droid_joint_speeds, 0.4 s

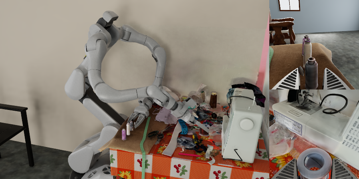R joints -36 -36 -19 -99 19 -46 18, 684 -183 102, 70 34 -63, 53 -84 14, 66. L joints -19 18 151 -83 -56 -46 -2, 231 -182 49, -18 -93 -32, -98 19 0, 47. Base. Camera 736 -1659 865, -29 89 -34, 95 31 0

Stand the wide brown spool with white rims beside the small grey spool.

[0.00, 0.00, 0.00, 0.00, 0.00, 0.00, 0.00, 0.48, -0.03, 0.02, 0.01, -0.02, 0.00, 0.00, -0.01, 0.60, 0.000, 0.000, 0.000]
